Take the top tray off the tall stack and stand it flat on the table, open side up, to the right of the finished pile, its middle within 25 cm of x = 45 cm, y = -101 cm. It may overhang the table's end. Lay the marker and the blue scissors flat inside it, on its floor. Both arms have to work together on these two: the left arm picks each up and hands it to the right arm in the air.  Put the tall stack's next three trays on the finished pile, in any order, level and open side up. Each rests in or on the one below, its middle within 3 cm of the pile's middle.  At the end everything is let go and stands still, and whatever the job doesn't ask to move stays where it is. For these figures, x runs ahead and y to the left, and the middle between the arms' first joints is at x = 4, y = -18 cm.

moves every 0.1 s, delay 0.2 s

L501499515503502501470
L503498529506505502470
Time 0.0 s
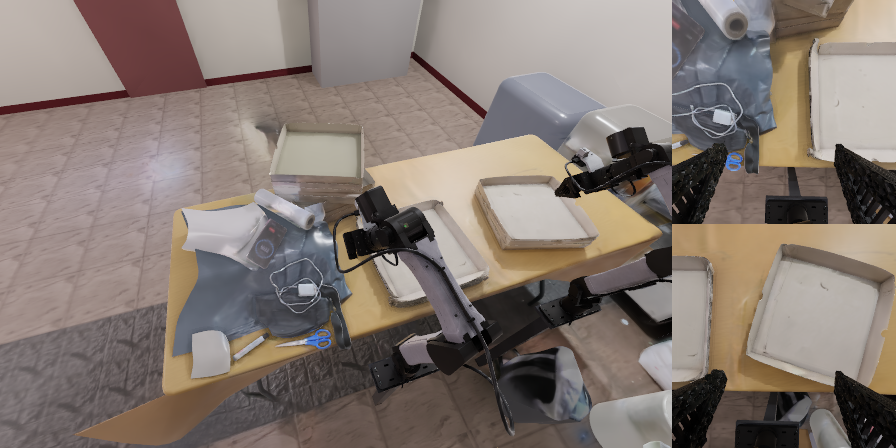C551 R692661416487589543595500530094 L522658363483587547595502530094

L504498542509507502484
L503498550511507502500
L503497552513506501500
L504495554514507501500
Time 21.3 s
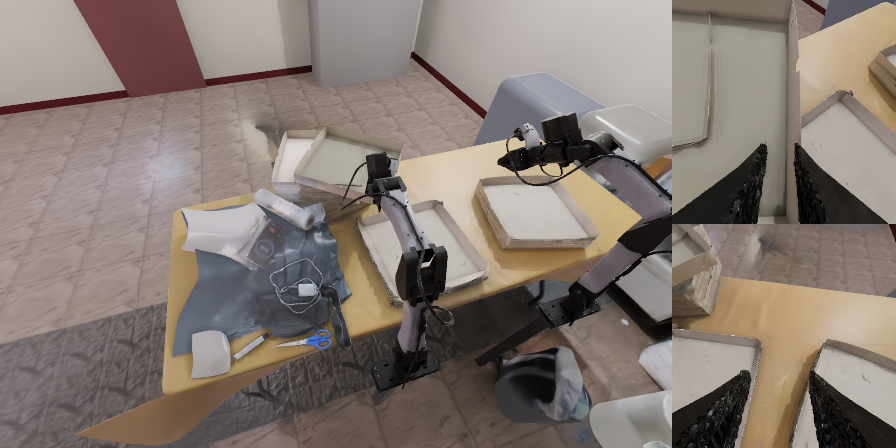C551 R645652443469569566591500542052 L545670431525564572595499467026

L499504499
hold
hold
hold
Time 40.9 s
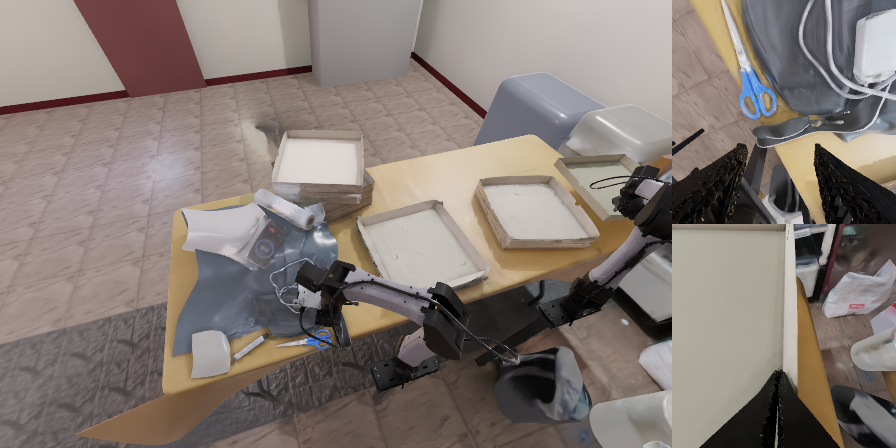C551 R790710428566575510511504401003 L493710328490600500508500600060

R509533486496505496498 L468522485500486494500
R508525487496505496498 L477518489500489495500
R508521487497505496498 L482515492500492495500
R508517487497505495498 L483513495500494495500
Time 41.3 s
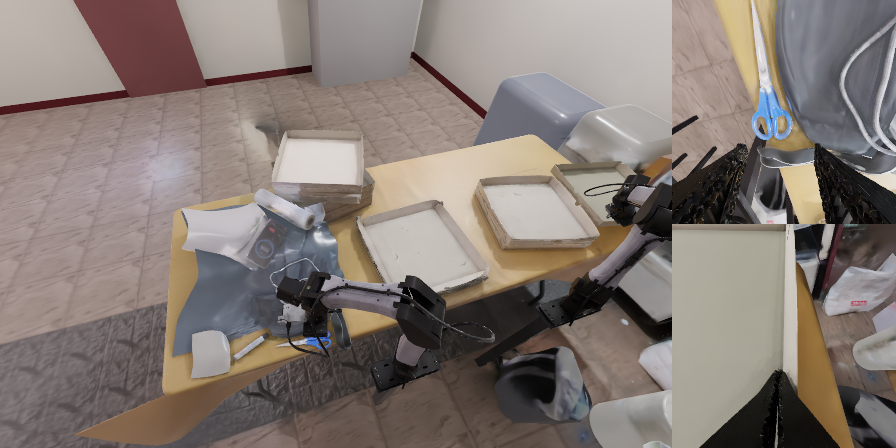C551 R791721428565575509510503401003 L484717323494600498495501600060

R507517486497505496498 L484514494500494495500
R506518484495504496498 L486514493500495495500
R505516484495504497498 L490512494500496495500
R505514484495504497498 L491510496500497495500
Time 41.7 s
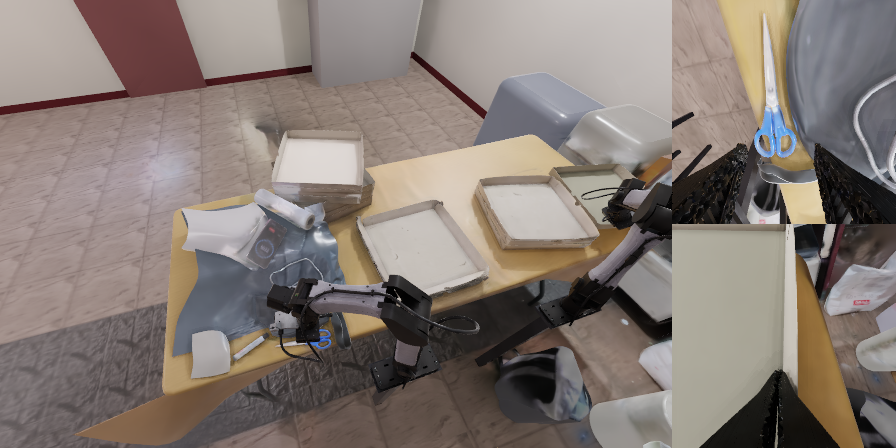C551 R791724428566574510510504401003 L479720321495600499490501600060

R506513485495504497498 L492510496500497495500
R505513484495504497498 L493510496500498495500
R504514483495504497498 L493510496500498495500
R504513483494504497498 L493510496500498495500
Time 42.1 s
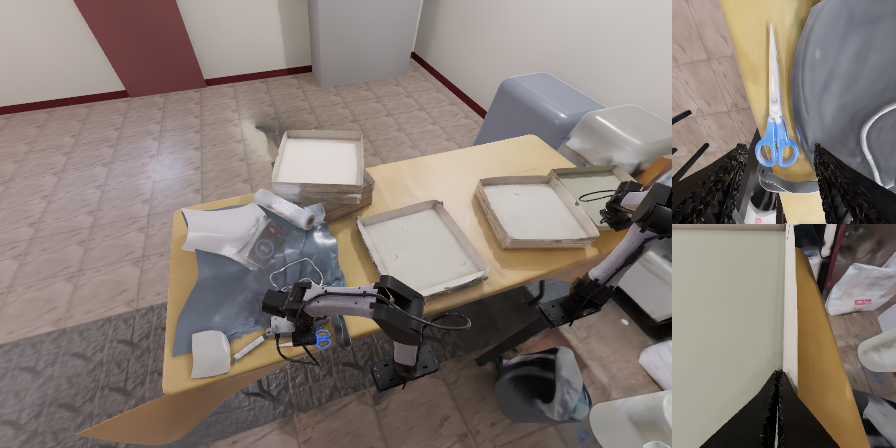C551 R792727429566574510510505401003 L477722320496600499488500599060

R504511483494504497498 L495508497500498495500
R505508484494504497498 L498507498500499495500
R504506483494504497498 L499505498499499495500
R504506483494504498498 L500505499499499495500
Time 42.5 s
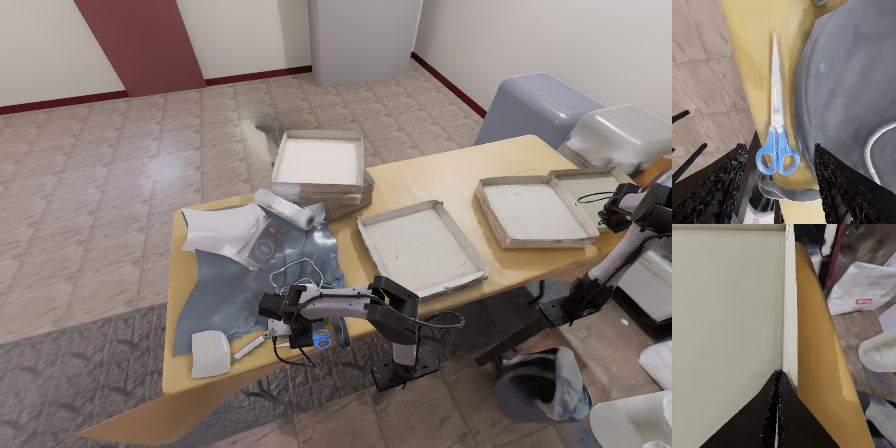C551 R792729429566574510510505401003 L475723319496600500487500599060

R504506483494504498498 L500505498499499495500
R504506483494504498498 L501506498499499495500
R503506484495504498498 L503505498499499495500
R503505487496503498498 L505503498499499496500
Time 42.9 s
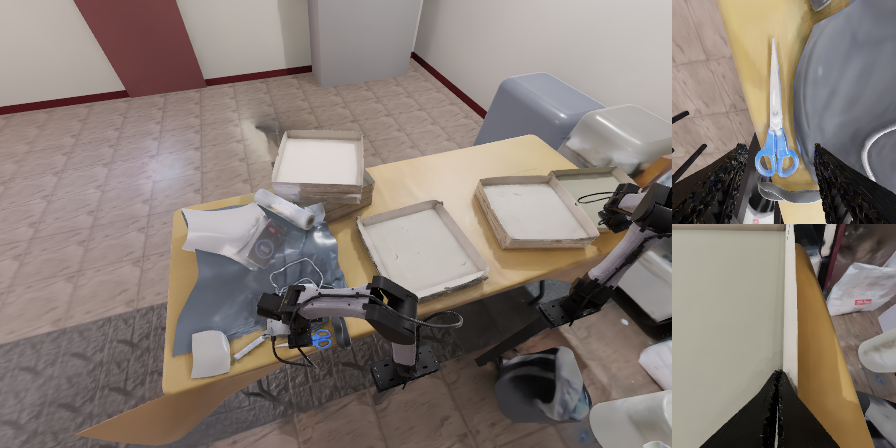C551 R792729428567573509509504400003 L474724320497600499486500599060

R502502493498502499498 L505500498500500497500
R502499499 L504500499
R501498501 L503500499
R500498502
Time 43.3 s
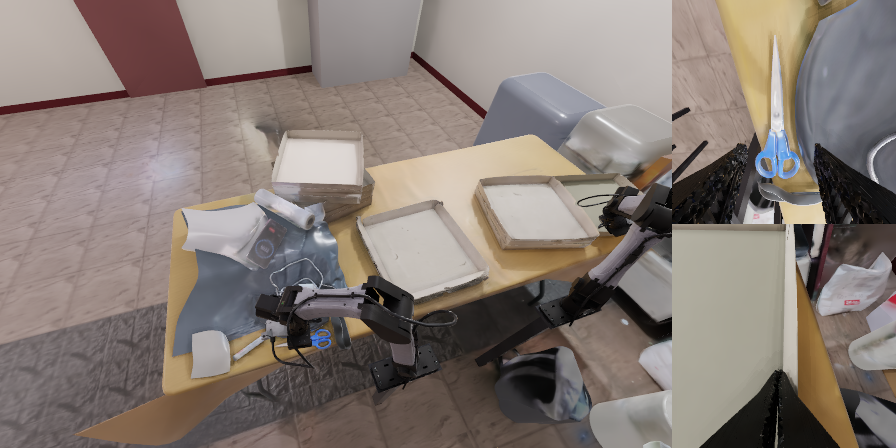C551 R793730424568573504506500400003 L474725319499600499486501599060

R500498502
R500498502
R500499502
R500499502
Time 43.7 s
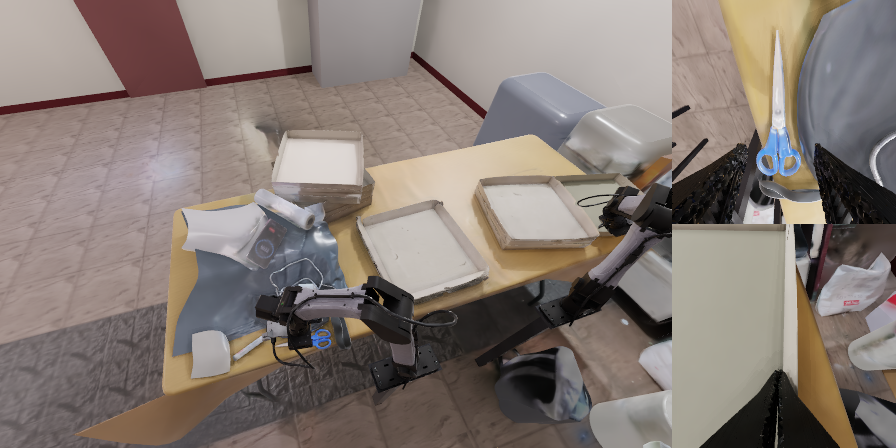C551 R793730424568573504506500400003 L475725319500600499486501599060

R500498502
R500499502
R500498502
R500499502
R500499502
R500499502
R500499502
R500498502
R500499502
R500499501500500500524 L496507498500500500462
R500499501500499500524 L493513497500500500462
R500499501500499500517 L492515496500501500479
L491515498
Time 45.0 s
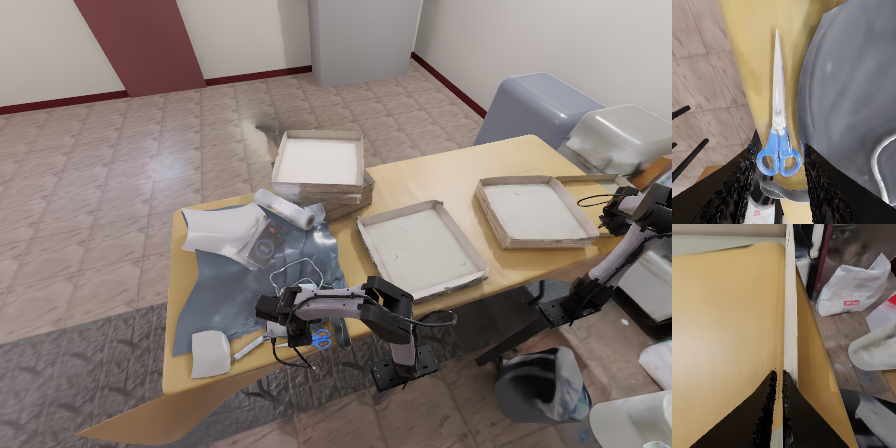C551 R793730425569572504506501400025 L475726319502600499486501599023

R498502499 L492513499
R498502498 L493512500
R498501499 L495513500
R498502498 L497514499
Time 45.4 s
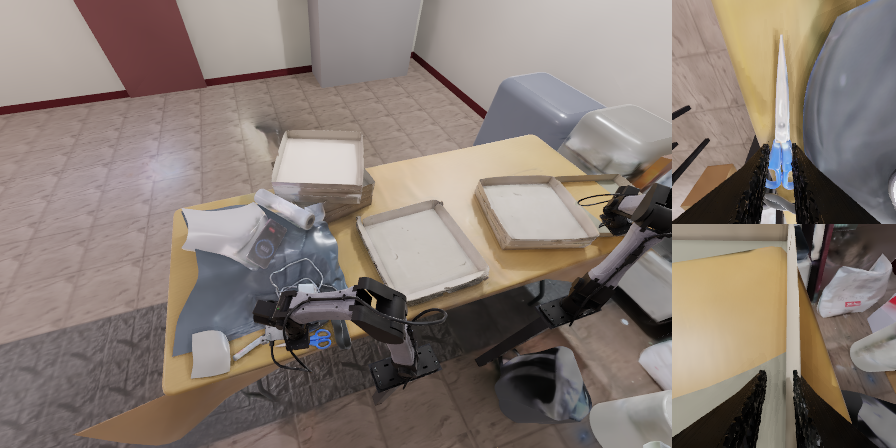C551 R793730425569572505506501400025 L473729318501600499487501599022

R498502499 L499512499
R498502499 L501513499
R498502499 L503514499
R498502499 L503513499
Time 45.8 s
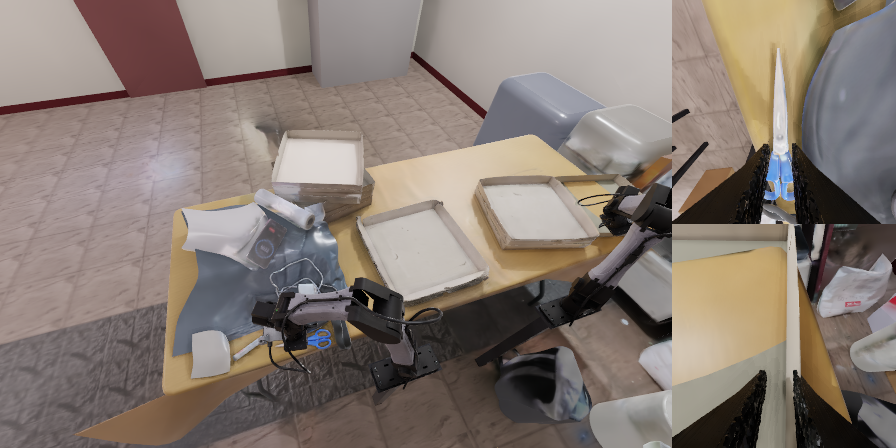C551 R793730425569572505506501400025 L471731318500600499487501599022

R498502499 L503511499
R498501498 L502508499
R499501498 L503507499
R499501498 L503507499
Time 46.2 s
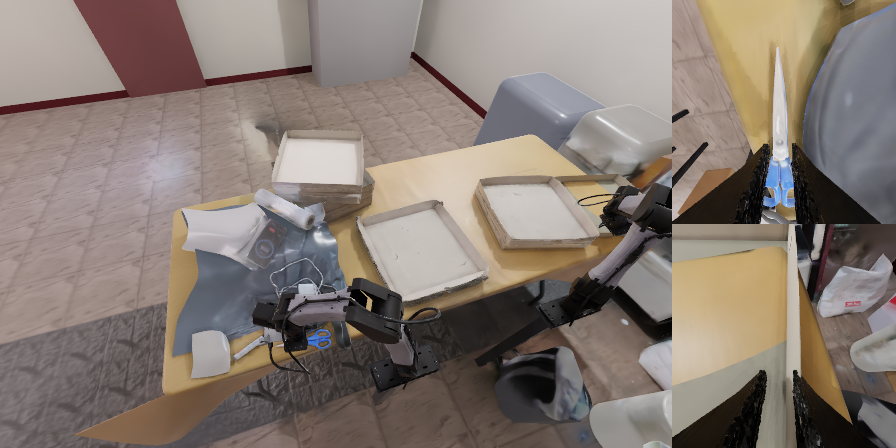C551 R793730425569572505506501400025 L471733318500600499487501599022

R499501498 L503505499
R499501498 L501503499
R499501498
R499501498
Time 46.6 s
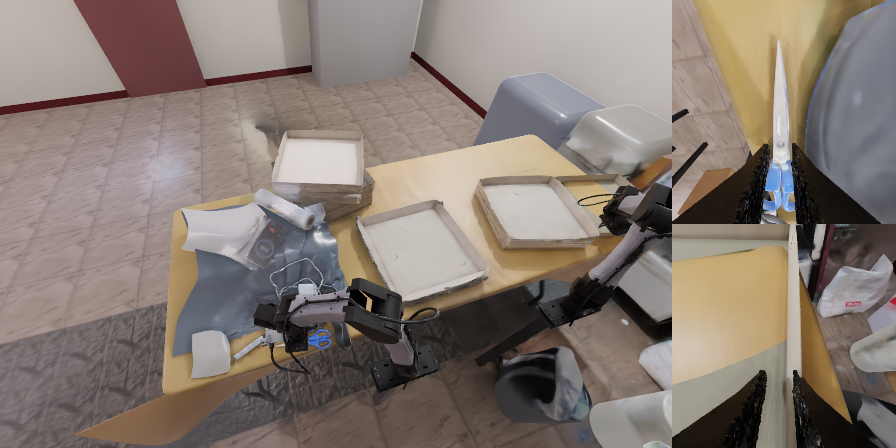C551 R793730425569572505506501400025 L472734318501600499487501599022

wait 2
L500502500
L500503500
L500505500
L501506500
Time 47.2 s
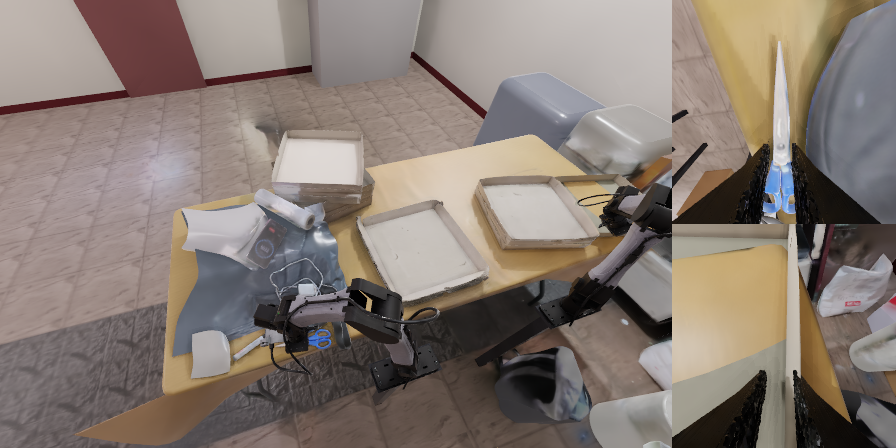C551 R793730425568573505506500400025 L472735318500600499487501599022

L500506500
L500500500
L500500500
L500499500
L499498500
L499497500
L499496500
L500495500
L500494500
L500493500
L500493500
L500493500
R495485500500498500540 L500493500500500500478
R490471500500496500540 L500494500500500500478
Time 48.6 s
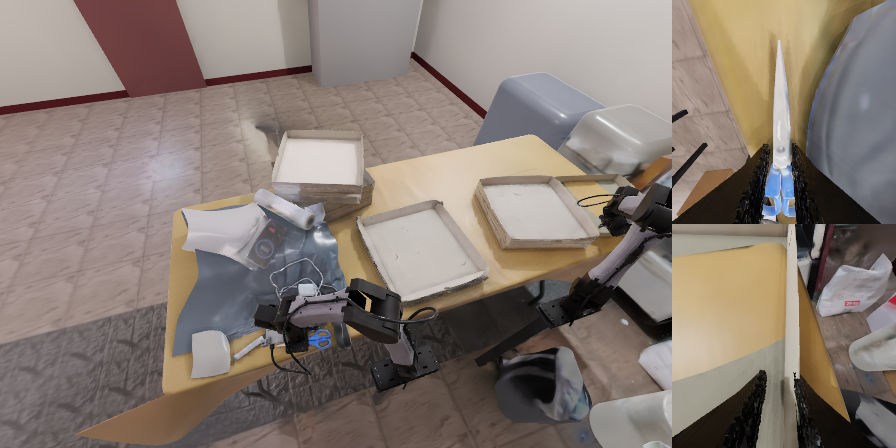C551 R793730424568573504506500400025 L472735318501600499487501599022

R486460500500495499540 L500495501500500501487
R486450502501490498521 L499495501500500501487
R487450502501486499511 L499495501500500501487
R486458502499484500500 L499495501
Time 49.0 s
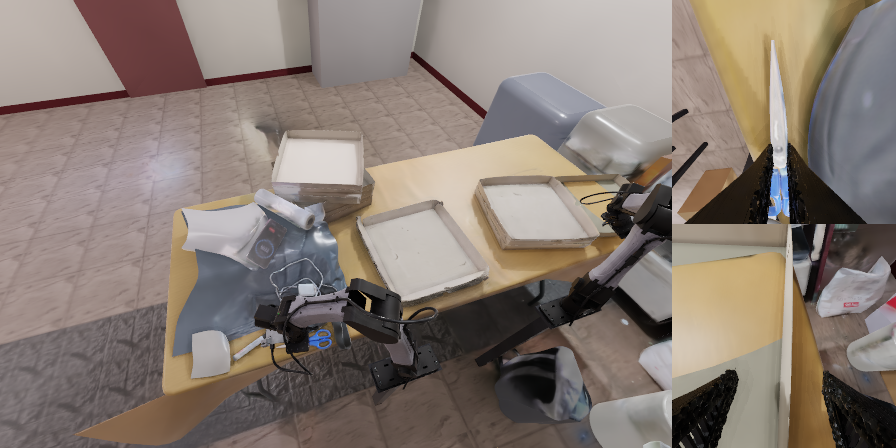C551 R791721423569572507509501400084 L473735318501600499487501599014

R480461503498479500500 L503478503
R474464503498475500500 L507462505500501501490
R466470502498474500500 L515452509500502502490
R462474503499473500500 L520448513501503503490
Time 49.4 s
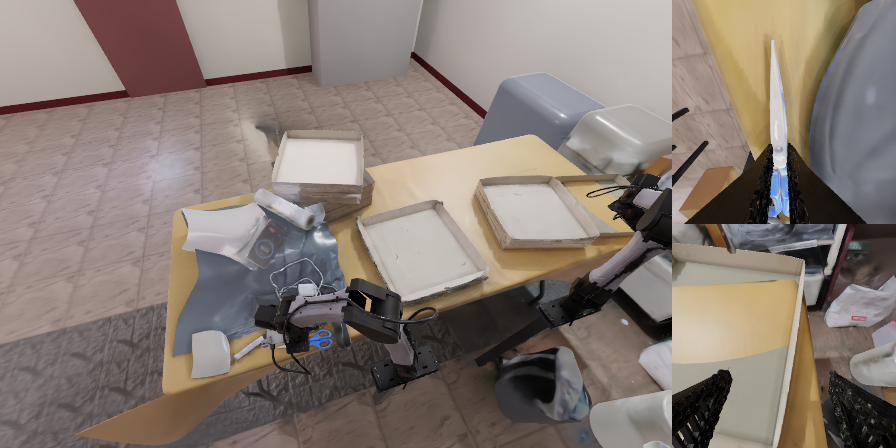C551 R786707423567571519527501404085 L474733317503600499487502599014

R467483504500478500500 L522459513501503502490
R463491505500478500500 L527467515500503500490
R458494506500478500500 L530471515500502499490
R459494506501479499500 L529474515500502500490
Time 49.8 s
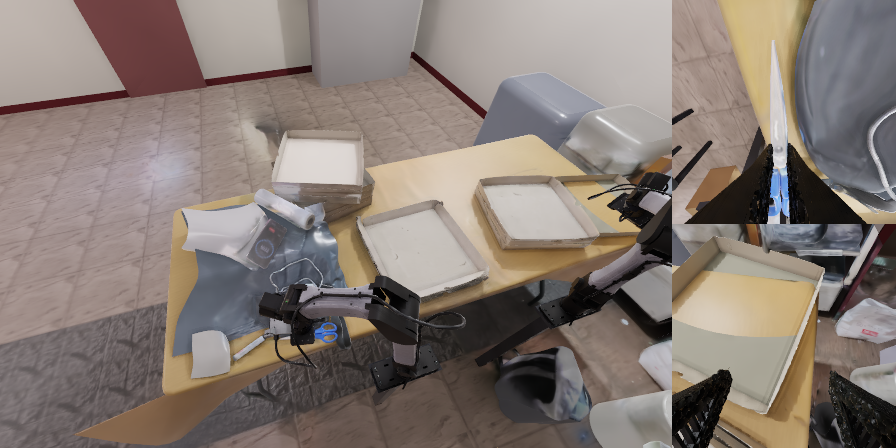C551 R777700421562571533546500411085 L479721320500600499491501600014

R459491507502479498500 L532476515500502500490
R458491506503479498500 L535480515500502500490
R459493506503480499500 L537485514
R457493506503480499500 L540489514500501498490
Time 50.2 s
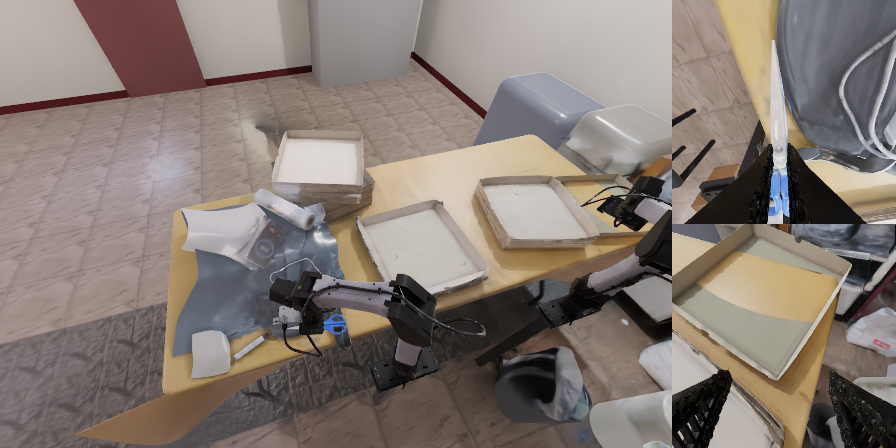C551 R763700420555572543563499422085 L486713325498600500496500600014

R455493506503479499500 L541491515500501498490
R457495505502480499500 L538493514
R455495504502480500500 L539495515500501499490
R454495503502480500500 L539496515
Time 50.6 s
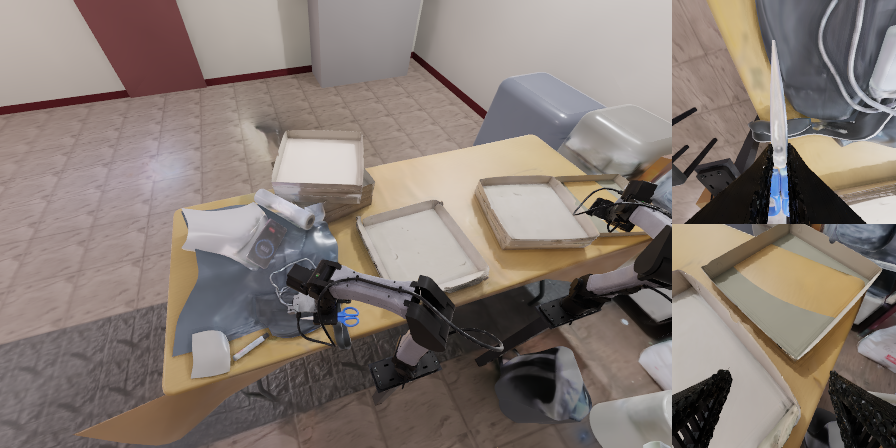C551 R750699420546570554576500436085 L497709331499600499501501600014

R456497502502481500500 L538498515500500499490
R455497501502480500500 L538498515500500499490
R454497501502480500500 L538499515
R456498501502481500500 L536500514500499499490
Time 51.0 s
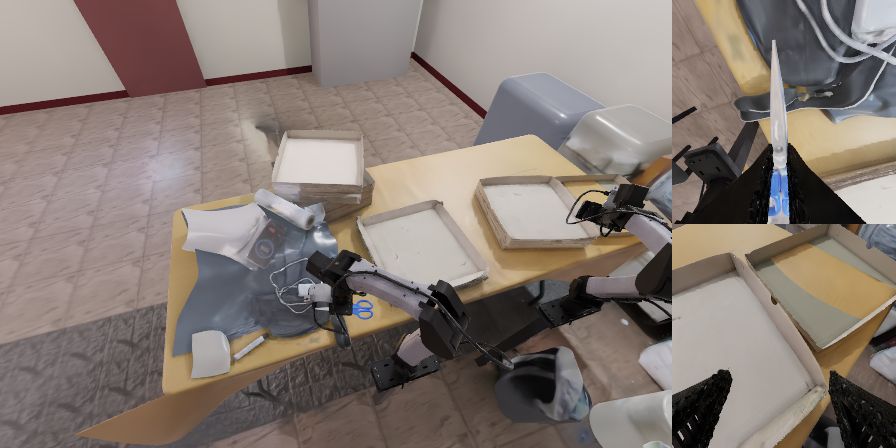C551 R737698419536570562587499450085 L507708336499600500505500600014

R455498499502480500500 L537500514500499499490
R455498496502480501500 L538500515500499499490
R458499496501481501500 L536501513
R457499494502480501500 L536501514500498499490
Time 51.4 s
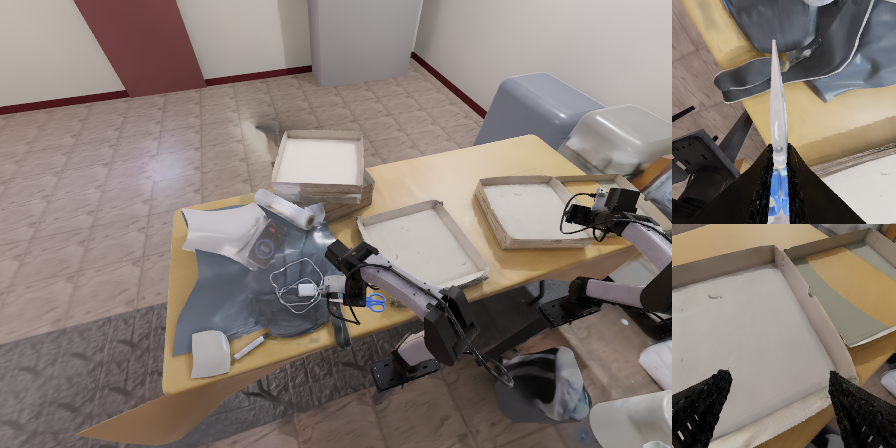C551 R724698418524569569595499468085 L518708343499600500510500600014

R455501493501480501500 L536501514499498500490
R457501492501481501500 L535501513
R456501490502481501500 L535501513499498500490
R457502488502481501500 L534502513500498500490
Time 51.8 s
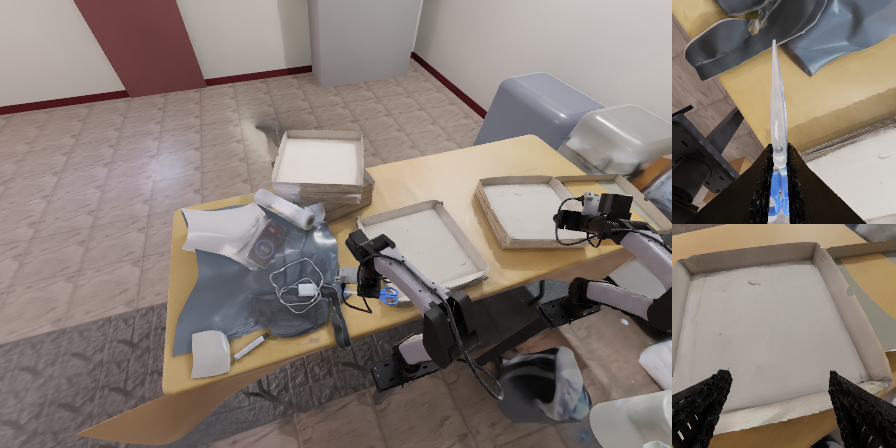C551 R711698415510568573599500487085 L529708349499600500514500599014

R459502488501482501500 L532502512
R459502487501481501500 L532502514499498500490
R458502486501481501500 L532502517499498500490
R460504485501482501500 L530502518500499500490
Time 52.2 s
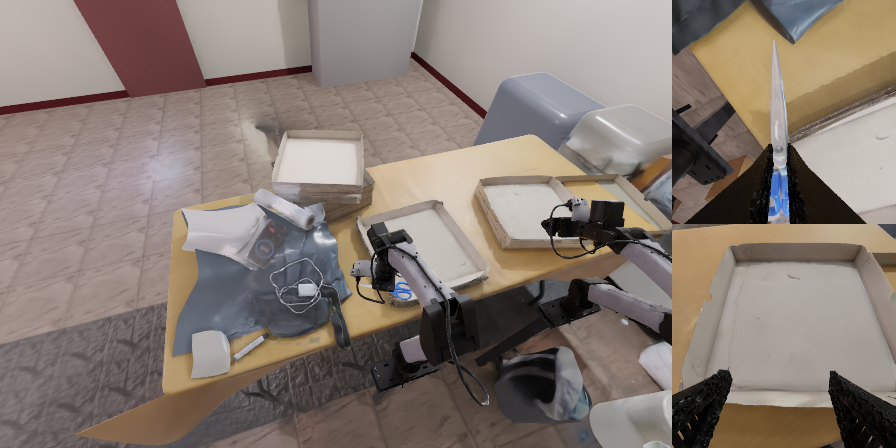C551 R698699411496567574600499506085 L540708353499600500517500599014

R460503484502482501500 L530500521
R460502484502483502500 L531498524502499500490
R463502486501484502500 L530498525
R464501486501485502500 L532499526502499500490
